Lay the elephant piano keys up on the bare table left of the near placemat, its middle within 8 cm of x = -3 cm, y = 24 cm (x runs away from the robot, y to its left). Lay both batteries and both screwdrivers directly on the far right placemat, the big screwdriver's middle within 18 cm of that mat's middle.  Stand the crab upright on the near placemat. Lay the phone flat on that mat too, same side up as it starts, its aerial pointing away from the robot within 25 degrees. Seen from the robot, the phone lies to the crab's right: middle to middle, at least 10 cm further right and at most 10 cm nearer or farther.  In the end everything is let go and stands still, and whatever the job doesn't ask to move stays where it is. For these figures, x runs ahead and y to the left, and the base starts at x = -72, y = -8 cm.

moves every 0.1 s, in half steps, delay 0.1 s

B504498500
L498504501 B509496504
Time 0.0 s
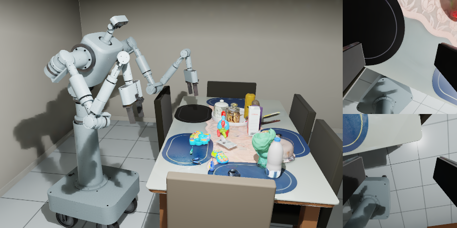C520 R457637599517598496467502406088e405634583 L538660790517598495537489408087e470649799 E500553

L496504501 B513494506
L496502499 B516492508
L497504499 B517492508
L497504499 B517491509
B518492509
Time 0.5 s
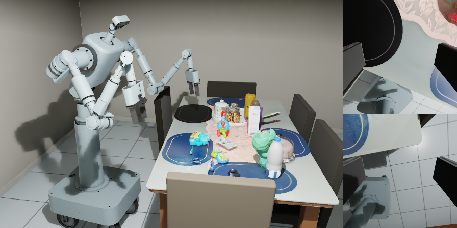C520 R462637597517598496468502405088e410634581 L541660789517598496538489408087e473649797 E500553

B518491509
B518492509
B517491509
B517492509
B517492509
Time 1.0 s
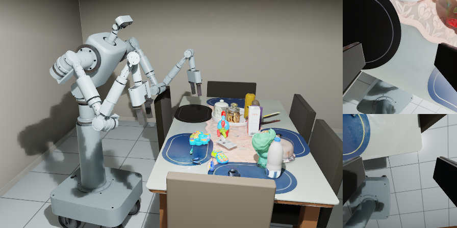C520 R469637595518598496470502405088e417634578 L544660789517598496540489409087e476649796 E500553

B517492509
B517492509
B517491509
B517491509
B517491509
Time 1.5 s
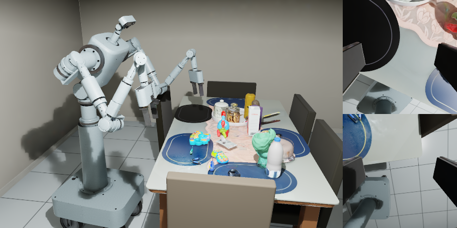C520 R477637594518598496472502404088e425634575 L548660789517598496542489410087e479649794 E500553

B518491509
B518492509
B518492509
B517492509
B517492509
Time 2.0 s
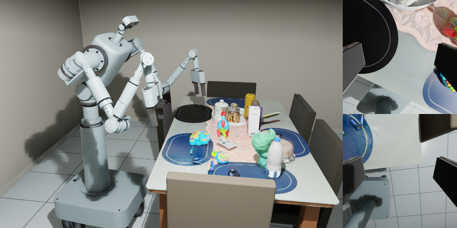C520 R485637592518598497474502403088e433634573 L551660788517598497544489411087e483649792 E500553

B517491509
B517491509
B517491509
B517491509
B517492509
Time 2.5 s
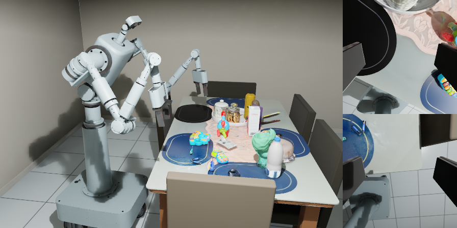C520 R492637591518598497476502403088e441634570 L555660788517598497545489412087e486649791 E500553

B517492509
B518492509
B518492509
B518491509
B517491509
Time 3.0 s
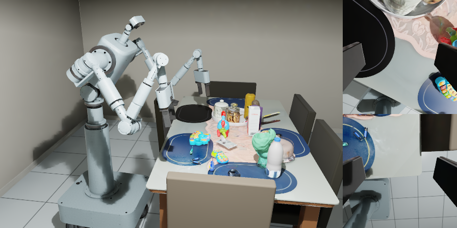C520 R500637589518598498478502402088e449634568 L558660788517598497547489413087e490649790 E500553

B517491509
B517491509
B517492510
B517492510
B517492509
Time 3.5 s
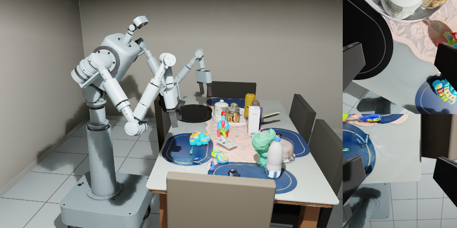C520 R508637588518598498480502402088e458634566 L562660788517598498549489414087e493649788 E500553

B517492509
B517491509
B517491509
B517491509
B518491509
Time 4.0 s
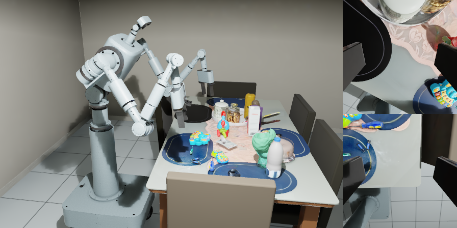C520 R515637587518598498482502402088e466634564 L565660789517598498551489415087e497649787 E500553

B518492509
B518492509
B517492509
B517491509
B517491509
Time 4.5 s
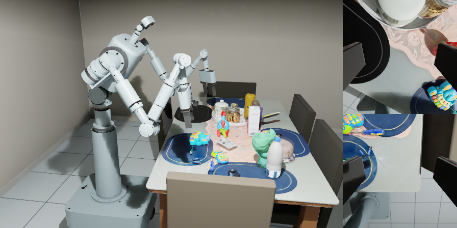C520 R523637587518598499485502401088e474634562 L569660789517598498553489416087e500649786 E500553

B517491509
B517491509
B517492509
B517492509
B517492509
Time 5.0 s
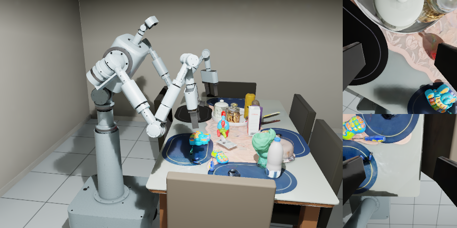C520 R531637586518598499487502401088e482634560 L572660789517598499555489417087e504649785 E500553

B517491509
B517491509
B517491509
B517491509
B517492509
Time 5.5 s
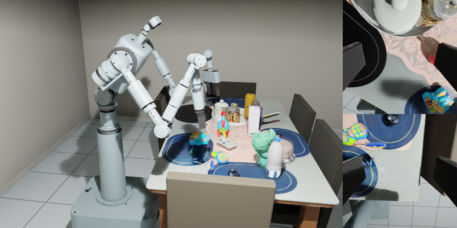C520 R540637586518598500489502401088e491634559 L576660790517598499556489418087e508649784 E500553

B517492509
B513494507
B509496505
B504497503
hold
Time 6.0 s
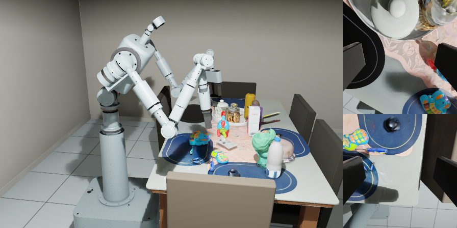C520 R545637586518598500490502400088e498634558 L579660790517598500558489419087e510649783 E500553

hold
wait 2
L488508479502518502500
L479518456506538504500
L466528428508558503500
L457534409510572505500
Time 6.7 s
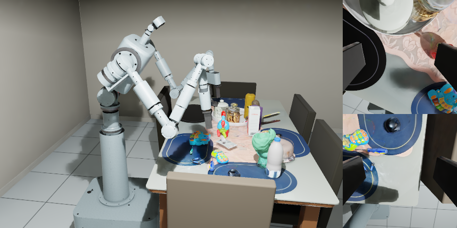C520 R545637586518598500491502400088e498634558 L575662784515599500541493409087e508651783 E500553

L452538403511576507495e473522516
L450540401511580507495e479520520
L450538401510582505495
L452538401508580505500
L452538401506580506500
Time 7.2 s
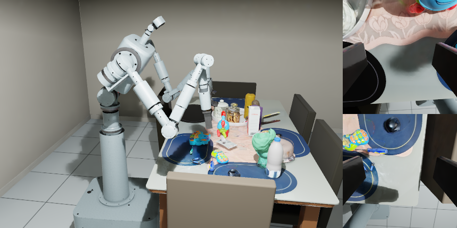C520 R546637586518598500491502400088e498634558 L562673754509600499459503409081e502656784 E500553

L453538403506580506500
L453542405506580506495
L453544405504580506495
L453546411504576506500
L456548417504574506500
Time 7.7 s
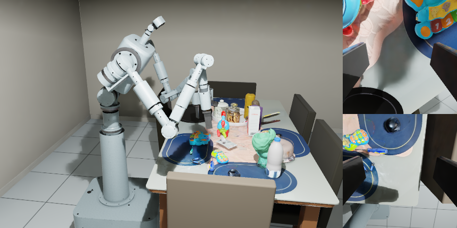C520 R546637586518598500491502400088e498634558 L550683729504600499410503456077e502657784 E500553

L467540438502556506500
L479530459502540504500
L490514479500520500500
L498502496
hold
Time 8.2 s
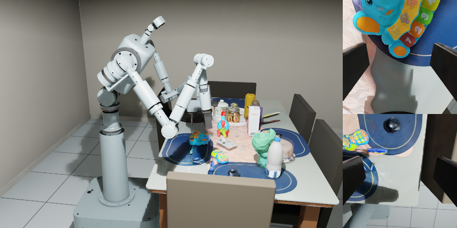C520 R546637586518598500491502400088e498634558 L543692717500600500400500495076e504656783 E500553

hold
hold
L501520514
L502540528
L500554528
L498560520
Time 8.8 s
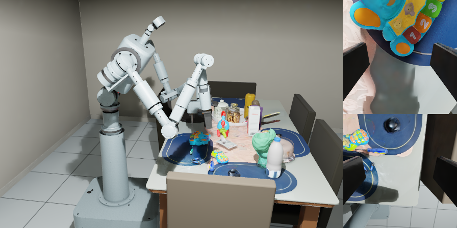C520 R545637586518598500491502400088e498634558 L544697720501600499400501495076e502657786 E500553

L499554512e470518506
L498548506e472516496
L498542500
L496536500
L498518502500500502460
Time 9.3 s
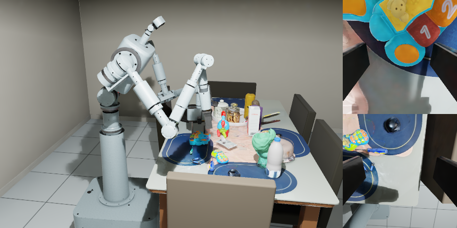C520 R546637586518598500491502400088e498634558 L544710722501600499400501494076e496661790 E500553

L498504502500500502460
L500500500500500500465
L500500500500500500481
L500500500500500500482
L500500500500500500482
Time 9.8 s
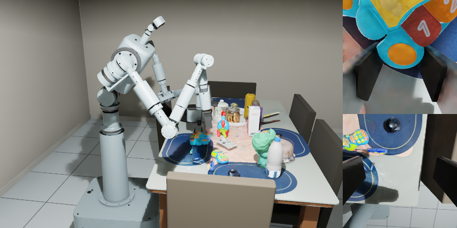C520 R546637586518598500491502400088e498634558 L544711722500600499400500495043e496661790 E500553

hold
L500484500
L500466500
L500460498e502498480
L502458498e502498480
L500476498
L502494498
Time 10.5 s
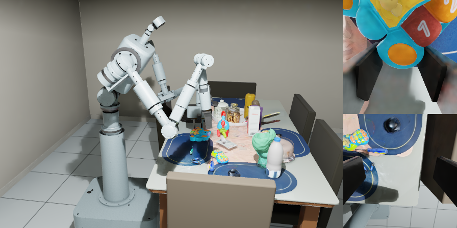C520 R546637586518598500491502400088e498634558 L543704723499600500400499495043e497661788 E500553

hold
hold
L502498528500514500490
L506494556500526500490
L511492589502540500490
L513494615502552500490
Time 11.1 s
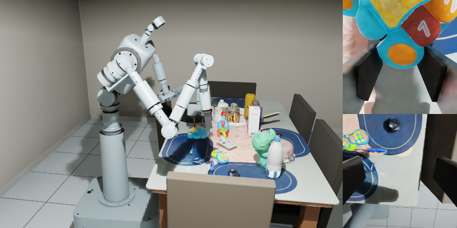C520 R545637585518598500491502400088e498634558 L544703730499600500401499510043e498659796 E500553

L516496625500554500490
L516498631502556498490
L514506631502558498490
L514514629502560500490
L511530595504538500490
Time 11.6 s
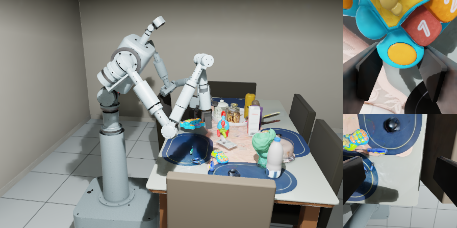C520 R545637585518598500491502400088e498634558 L548702762500600499422501562043e498651827 E500553

L507544562504512500490
L502542528
L499536510
L498520500500500500520
L498506500500500500520
